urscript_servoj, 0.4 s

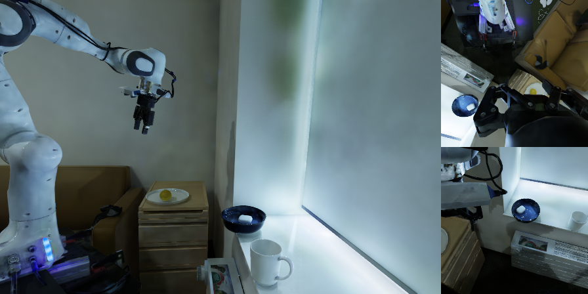R joints 2 -23 -2 -127 10 97 7, 397 42 405, -13 20 -97, 19 97 17, 88. Camera -194 -855 477, 79 61 -13, 61 -79 2
servoj([0.0325, -0.4027, -0.0388, -2.2180, 0.1769, 1.6863, 0.1255])
rq_move(1)

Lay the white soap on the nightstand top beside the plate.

servoj([-0.0031, -0.3243, -0.1078, -2.2418, 0.1178, 1.8431, -0.0496])
